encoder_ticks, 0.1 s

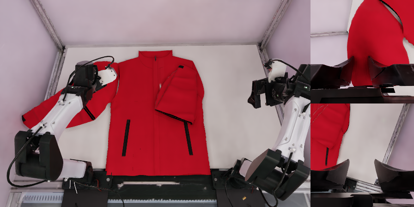R joints -31 69 69 -57 -32 -38, 271 -384 225, 66 21 -72, 30 -95 -1, 79. L joints -8 79 54 -17 -15 60, 386 326 176, 76 14 -63, -53 -42 -74, 43. Camera -170 -1 954, 49 3 -87, 0 -100 -3
1701,2835,2833,1399,1688,1617,79,1954,2946,2666,1858,1882,2734,43

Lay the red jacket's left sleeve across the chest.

1701,2835,2833,1399,1688,1617,79,1883,2962,2679,1847,1730,2730,0
